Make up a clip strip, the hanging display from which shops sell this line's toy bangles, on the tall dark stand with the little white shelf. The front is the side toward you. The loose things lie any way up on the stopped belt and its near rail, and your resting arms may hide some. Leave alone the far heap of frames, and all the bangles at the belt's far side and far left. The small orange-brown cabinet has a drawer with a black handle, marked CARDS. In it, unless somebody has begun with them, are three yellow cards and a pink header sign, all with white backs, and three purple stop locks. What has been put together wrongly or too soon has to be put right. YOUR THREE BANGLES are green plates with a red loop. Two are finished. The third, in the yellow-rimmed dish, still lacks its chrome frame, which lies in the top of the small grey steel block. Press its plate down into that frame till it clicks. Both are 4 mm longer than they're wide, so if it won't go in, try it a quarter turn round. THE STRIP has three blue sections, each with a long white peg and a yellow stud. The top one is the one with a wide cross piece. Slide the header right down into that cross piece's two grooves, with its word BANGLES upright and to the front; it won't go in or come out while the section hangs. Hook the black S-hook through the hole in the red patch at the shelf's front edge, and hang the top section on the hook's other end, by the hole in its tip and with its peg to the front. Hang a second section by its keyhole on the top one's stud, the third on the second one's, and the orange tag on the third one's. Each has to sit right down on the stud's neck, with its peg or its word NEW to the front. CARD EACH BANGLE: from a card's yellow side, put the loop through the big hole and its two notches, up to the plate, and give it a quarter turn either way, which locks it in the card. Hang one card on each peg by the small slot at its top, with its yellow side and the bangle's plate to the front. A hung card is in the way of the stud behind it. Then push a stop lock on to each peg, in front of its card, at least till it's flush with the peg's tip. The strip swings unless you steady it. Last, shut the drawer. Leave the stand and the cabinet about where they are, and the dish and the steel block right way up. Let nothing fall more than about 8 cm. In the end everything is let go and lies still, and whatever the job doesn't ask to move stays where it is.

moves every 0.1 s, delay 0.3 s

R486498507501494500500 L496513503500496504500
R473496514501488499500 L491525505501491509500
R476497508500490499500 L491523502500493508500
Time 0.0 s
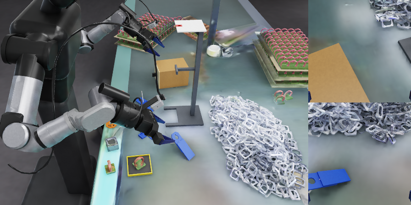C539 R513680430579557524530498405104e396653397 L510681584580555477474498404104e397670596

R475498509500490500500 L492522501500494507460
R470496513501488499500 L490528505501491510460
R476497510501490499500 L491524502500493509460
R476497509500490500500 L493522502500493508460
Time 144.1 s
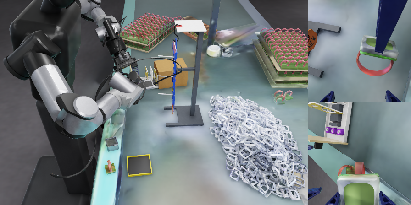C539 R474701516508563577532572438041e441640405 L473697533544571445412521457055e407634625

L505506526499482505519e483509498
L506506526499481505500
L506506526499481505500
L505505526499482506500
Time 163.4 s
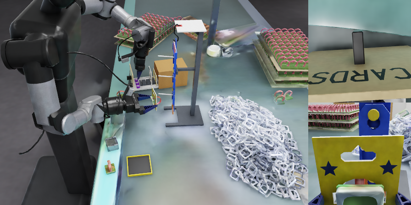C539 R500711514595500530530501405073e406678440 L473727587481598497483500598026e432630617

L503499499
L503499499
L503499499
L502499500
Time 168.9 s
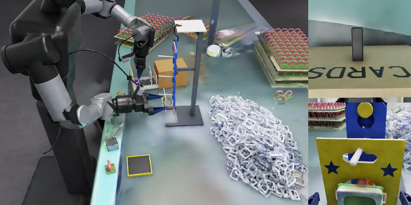C539 R512713515598502522522500402084e418676447 L474727587482598495480501598026e431629618

hold
hold
hold
hold
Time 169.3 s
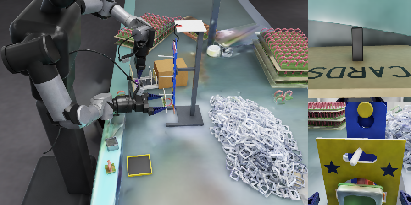C539 R512713515598502522522500402084e417676447 L474727587482598495480501598026e432629617

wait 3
R489500497 L501500499500500504500
R480500495 L502500499499500506500
R478501497 L503500498499500506500
R487499500 L502500500500499504500
R490499499 L502500498499500503500
R489498497499499499500e501499492 L500500499499500503500
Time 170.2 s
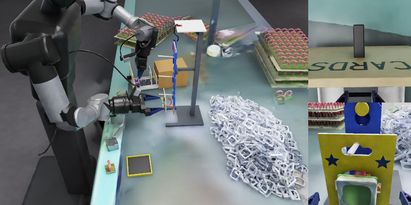C539 R506713513598502522522500402084e415677445 L474727587475597495480500598026e434630615

R489499497e502499491 L501501499500500503500
R492498499 L501501499500500503500
R493498500 L501500498
R493500499 L500500499499500502500
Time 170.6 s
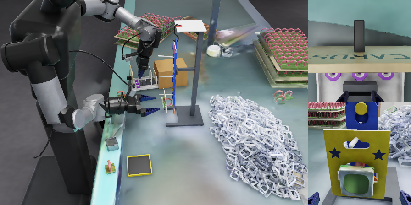C539 R502713511598502522522499402084e413677442 L475727588471596494479500598026e437632613

R493499499499499499500 L499501498
R494499498 L500501498500500502500
R494500499 L500500498
R496500500
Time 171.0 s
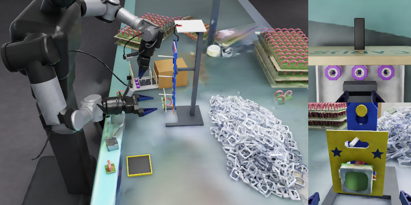C539 R500712511597501523523499403084e412677440 L475727587469595493479500598026e438632611

hold
hold
hold
hold
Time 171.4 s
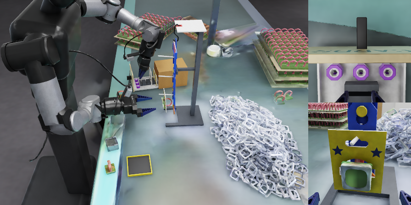C539 R498712510597501523523498403084e411677439 L475727587468594493479500598026e439633611

hold
hold
L498508500
L496514500
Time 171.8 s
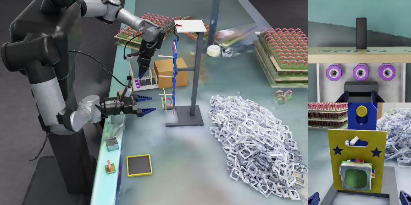C539 R498712510597501523523498403084e411677439 L475727587467594493479500598026e439633610

L495515500
L497510500
L497508500
L497508501
L497508501
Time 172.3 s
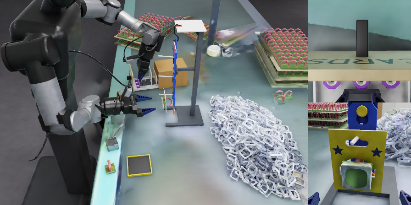C539 R498712510597501523523498403084e411677439 L474732586467594493479500598026e439635610

L499504501
L499504500
L499505500
L498506500
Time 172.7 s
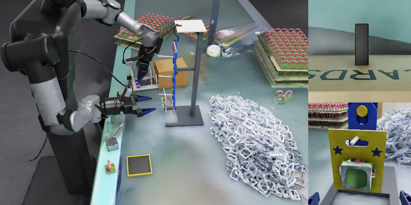C539 R498712510597501523523498403084e411677439 L473734587467594493479500598026e438636609

L498506501
L499504501500500500483
L499501501500500500483
L500500500500500500490
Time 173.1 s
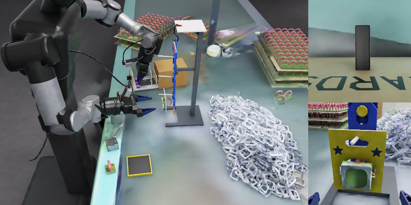C539 R498712510597501523523498403084e411677439 L472736586467594493479500598026e438637609

L500500500500500500490
L500500501500500500490
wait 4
R503489490494496496500 L500486500
R506477480488492492500 L500472500
R508473476487490490500 L505470493497504493490
R507473481488489490500 L507475485494508488490
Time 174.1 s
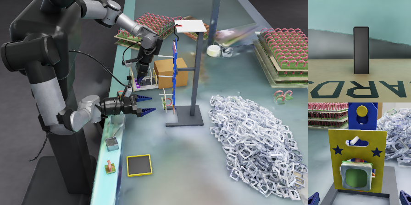C539 R498710509597500526525494403084e413675435 L471735587466594493479500598019e437636610

R507477483487490490500 L505480481492510487490
R507480486487490490500 L506482480492510486490
R507484488487490490460 L506482479492508485490
R507486489487490490460 L507481477491507485490
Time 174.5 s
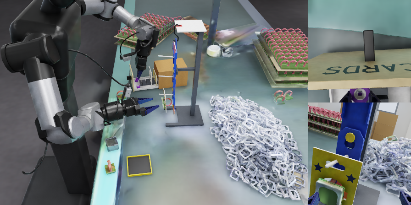C539 R502700500591492540536471411084e417669420 L474724582479597488488509599019e432629617

R507488492487489490460 L507482475490506485490
R507489493487490490465 L507483474489504486490
R508492493487490491478 L507484473488502487490
R507493495487490491492 L508484472487501486490e481499508
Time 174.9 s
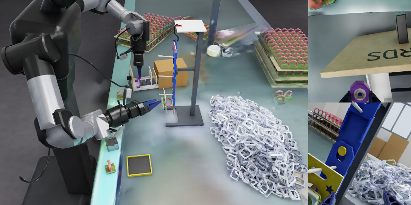C539 R504694495582488556543449425038e423660410 L478716572500597477502523597019e424623623

R508494495486490490500 L507485471487499487490e481502506
R507496497487490490500 L507487472486498489490
R508497497487491490500 L507487473485497490490
R508499499486491490500 L507488474485495491490
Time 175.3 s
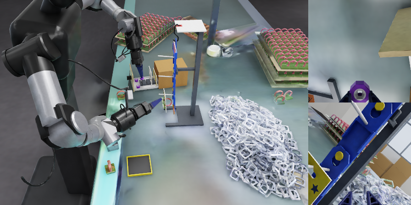C539 R506691493571489570544430444017e429651405 L482710561519589459509539591019e417621626

R508500500486490490500 L507490475485494492490
R508501501486490490500 L507491475484494492490
R509502502486491490500 L506492476484493493490
R509503503487491491500 L506493477484492495490
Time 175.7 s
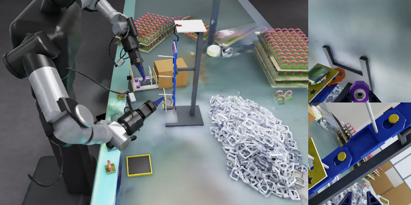C539 R509690493558493581538414465017e435645403 L486705550534575443510557581019e412625627

R508506505487490491500 L506493479485491496490
R508508508486490490500 L506494481485490496490
R508512513487490490500 L505494481484490497490
R508514515487490490500 L506496483484490498490
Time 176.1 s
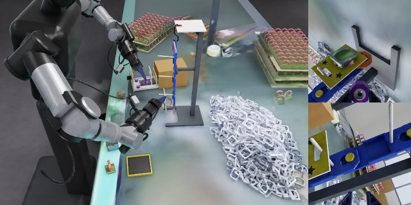C539 R512691495546503589528405488017e442640406 L489702540548556433508574567019e407633625

R508516517487491490500 L506497484485490498490
R509516518487491490500 L504498484485489499490e488529485
R505510511492494494500 L504498485485489499490e487529483
R504502502497499499500 L504498485485489499490
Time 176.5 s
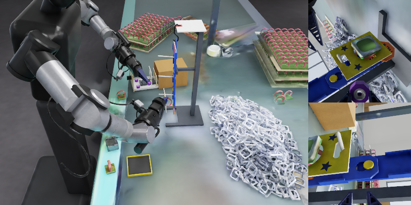C539 R514697501533514593514401510017e448638411 L492699533561538430503587549019e403644621

L504499485485488499490
L504499485485488500490
L504501486486488501490
L505501486486488501490
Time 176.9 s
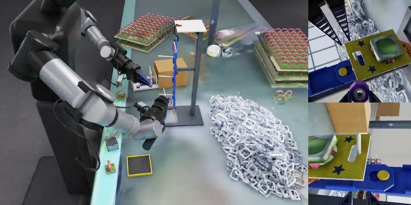C539 R515700504529520594508402518017e451638415 L494698527573521435498596529019e398655613

L504502486487487501490
L504503486487487501490
L504504486488488502490
L503503488491490502490
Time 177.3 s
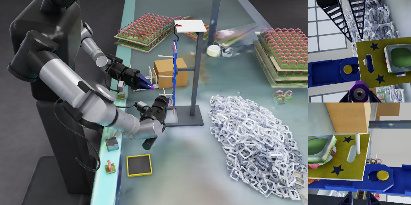C539 R515700504530520593508402518017e451638415 L496698521584509447495600508019e394666601

L503502491492491502490
L501502495496495501490
L501501495497497501490
L502501495496495501490
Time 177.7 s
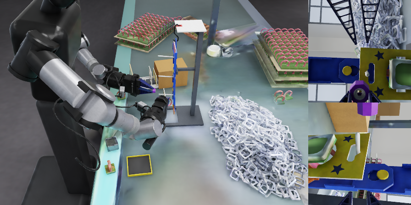C539 R515700504530520593508402518017e451638415 L498699516592504460492599492019e390674589

L502500494495495501490
L501501494496495501490
L501501495496495500490
L501501494496496500490
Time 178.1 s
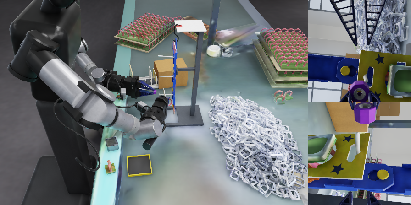C539 R515700504530520593508402518017e451638415 L499699514594503465492599487019e389676583

L501500497
L500498498
hold
hold
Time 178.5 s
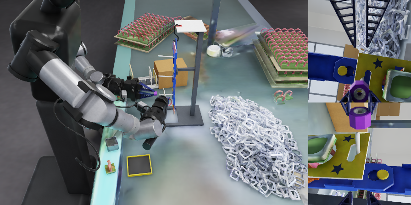C539 R515700504530520593508402518017e452638415 L499700513596502471492598482019e389678578

R503502511
R506504519
R506503521
R505501510
R503501509
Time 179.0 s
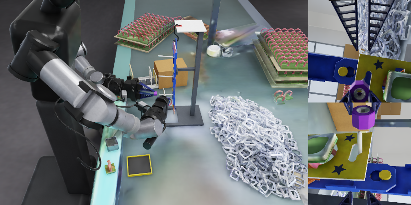C539 R516701507530520593509402518017e452639417 L499700513596502471492598481019e389678578

R503502511
R503501512
R503501508
R502500505
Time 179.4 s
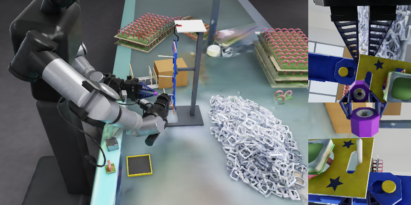C539 R518702512530520593508402518017e454640421 L499699513596502471492598481019e389678578

R501500506
R502500507
R502500508
R502501507
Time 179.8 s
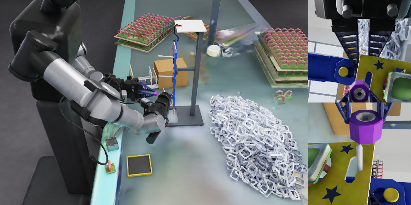C539 R519702514530520593509402518017e454641424 L499699513596502471492598481019e389678578

R501500505501500500484
R500500503501500500484
hold
R499499502
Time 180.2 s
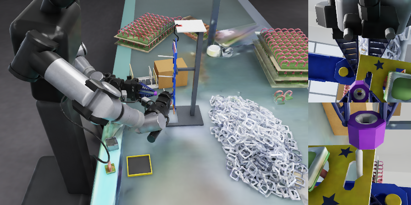C539 R520703516530520593508402518005e455642425 L499699513596502471492598481020e389678578

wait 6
L503502501501500501490
L506503502502500502490
L508502503
L507502503
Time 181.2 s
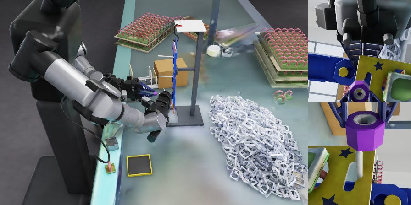C539 R520702516530519593508402518005e455642426 L499700513596503471492598482019e389678577

L507502502
L507502501
L507501501
L507501500e511500503
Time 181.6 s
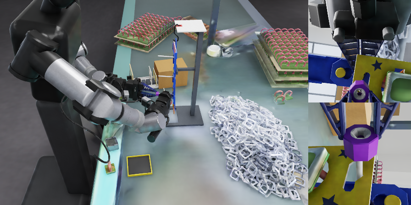C539 R520702516530519593508402518005e455642426 L502700513596504471491598483019e391678577

L507501500e512500504
L506501499
L503501499
L504501499
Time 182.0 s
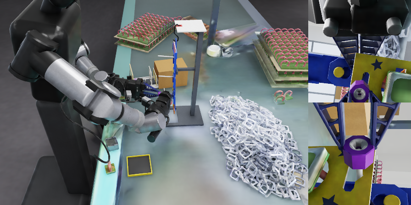C539 R520702516530519593508402517005e455642426 L505701514596504471491598483020e393678577

L506501500
L504500499
hold
Le506499503
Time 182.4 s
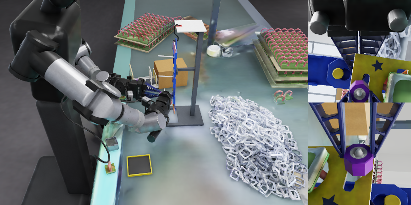C539 R520702516530519593508402517005e455642426 L507701514596504471491598483020e395678578

Le506499503
hold
hold
hold
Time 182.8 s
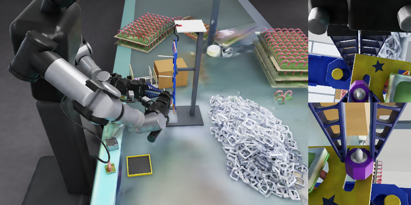C539 R520702516530519593508402517005e455642426 L507701514596504471491598483020e396678578

R500500500500500500514 L500500500500499500514
R500500500500500500511 L500500500500499500511
R501500500500500500507 L500501501500500500507
L501501502
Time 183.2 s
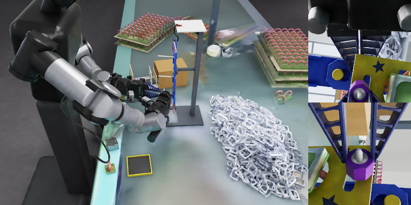C539 R519702516530519594508402517007e455643426 L507701514596504471491598483022e397678578

L500501502
hold
hold
hold
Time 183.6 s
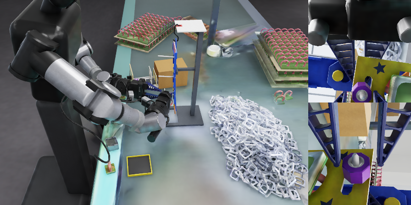C539 R519702516530519594508402517015e455643426 L507701513596504471491598483029e397678578

hold
hold
hold
hold
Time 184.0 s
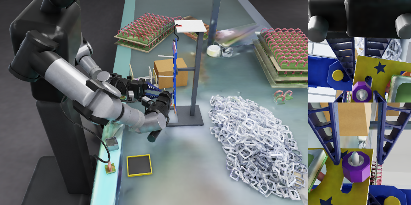C539 R520702516530519594508402517015e455642425 L507701514596504471491598483029e396678579

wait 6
R495498486 L486499504502500500500
R491495473 L472498509503501500500
R488497464498501500500 L474499507508506499500
R485497467497501500500 L482498504513510498500
R490499480 L491497502508506498500
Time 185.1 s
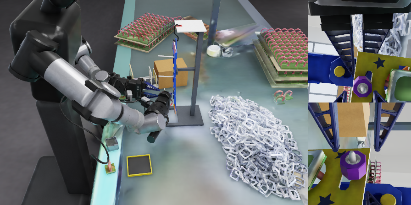C539 R518701511530519594508402517015e454641422 L501701516595505471491599486029e394677582

R486504483494500501540 L494498501506505499532
R479508478489501501540 L493498500509507498532
R477508472488501500530 L493498502510507497519
R474507476488500500517 L493498502510507497500
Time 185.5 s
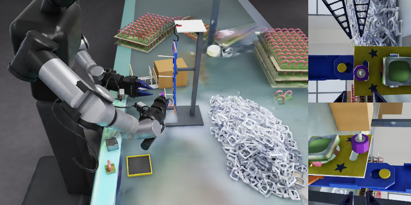C539 R513701501530524592509403523029e450635411 L496700516592508461492600501042e390673590

R475509475486500500510 L492498502511508497500
R478507478488500501500 L493498502509507498500
R478507478488500500500 L493498502509507497500e497492511
R477507476486499499500 L492498502511508496500e497491512
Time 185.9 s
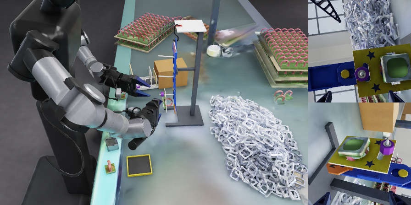C539 R504705489531542585508410542065e444626401 L492700517587511453497598518060e390670596

R480505480489499500500 L494498503510506497500
R480505480489498500500 L494497502509507497500
R477508476486498499500 L492498501511509496500
R482506480488499499500 L495498502509507496500
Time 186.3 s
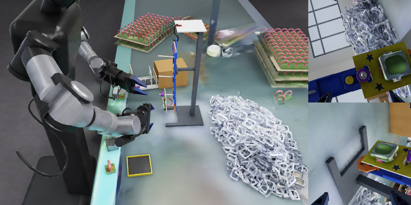C539 R495708480531557576508418557065e438619394 L489700518583515446504595532060e390666602

R481505482489498500500 L495497501508507496500
R479506477486496500500 L493497502511509495500
R482505480488497500500 L494497502509507496500
R482505481489497500500 L495497501508507495500
